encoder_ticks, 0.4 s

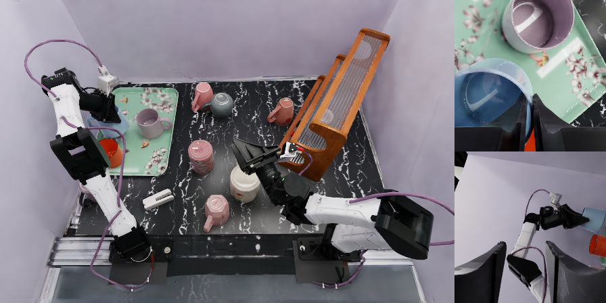R joints 63 70 24 64 34 79, 228 -7 296, 86 44 26, 24 9 -97, 45. L joints 26 128 127 -81 40 57, 432 422 152, 38 -53 -76, -60 -76 24, 7. Camera -179 20 953, 50 1 -86, 0 -100 -1
2763,2845,2324,2776,2439,2944,45,2345,3507,3499,1122,2500,2691,7

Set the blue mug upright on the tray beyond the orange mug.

2775,2825,2321,2691,2449,2938,45,2331,3539,3500,1167,2493,2759,0
